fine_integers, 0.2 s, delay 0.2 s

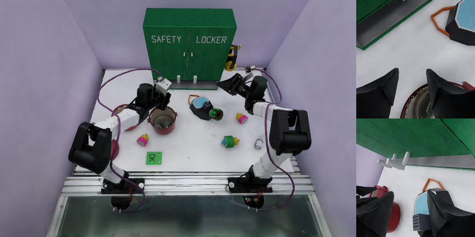R 480 -194 177, 77 62 -13, 32 -57 -76, 51. L 419 105 138, 73 -53 -43, -62 -77 -11, 44. Camera -107 37 850, 49 0 -87, -1 -100 0
48008,-19351,17699,-18449,1781,-11622,5097,41886,10546,13831,22859,-8981,14967,4438

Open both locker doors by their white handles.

48135,-12225,17510,-20370,-1976,-16842,4366,48908,6027,17331,20401,-4956,18832,4432
